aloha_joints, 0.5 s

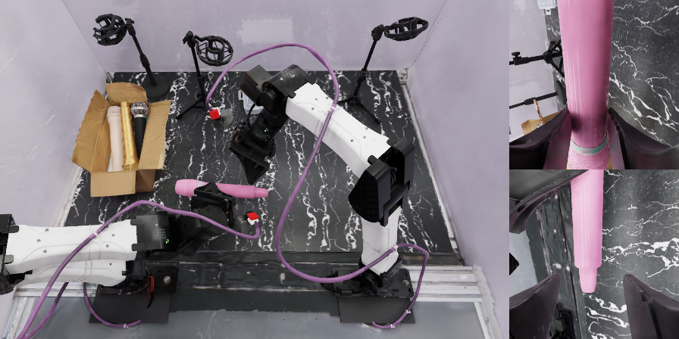R joints 41 112 114 -82 -37 -32, 222 7 200, -31 53 -79, 90 -11 -42, 59. L joints -76 58 32 -17 -44 47, 193 104 145, 80 -34 -49, -52 1 -85, 33. Camera -131 -17 834, 49 2 -87, 1 -100 -2
[-1.321, 1.010, 0.556, -0.292, -0.760, 0.815, 0.39, 0.719, 1.961, 1.981, -1.428, -0.650, -0.556, 0.69]

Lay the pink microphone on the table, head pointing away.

[-1.354, 1.063, 0.507, -0.206, -0.794, 0.880, 0.00, 0.742, 1.991, 2.023, -1.417, -0.656, -0.523, 0.69]
